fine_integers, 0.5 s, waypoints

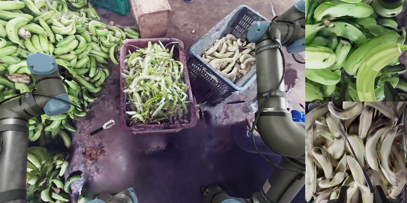R 817 -557 268, 19 0 -98, -78 -61 -15, 43. L 565 509 265, 1 43 -90, -55 -75 -36, 56. Camera 292 53 925, 32 -5 -95, -6 -100 3
81666,-55703,26812,-27309,13532,-2588,4342,56480,50913,26545,-25941,7866,1677,5558

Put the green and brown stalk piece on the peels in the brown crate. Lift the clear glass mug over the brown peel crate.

80187,-55815,28597,-27969,12723,-2342,5208,56952,52339,28037,-27652,2441,-1990,5606
